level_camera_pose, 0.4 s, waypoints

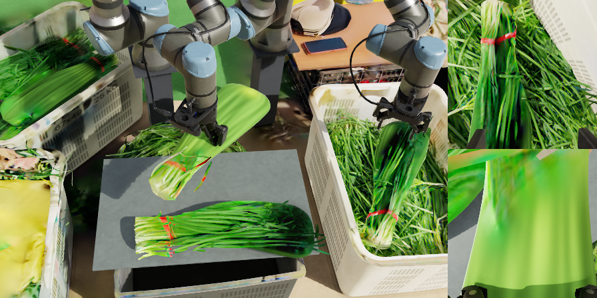R -30 999 840, 0 100 0, -86 0 51, 66. L 527 1026 917, 0 100 0, -91 0 42, 88. Camera 1481, 2 77 63, 100 -3 0
R492750460500600500414500551066 L632757479500600500409500542088

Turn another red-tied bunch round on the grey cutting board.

R494769460499600500452500587026
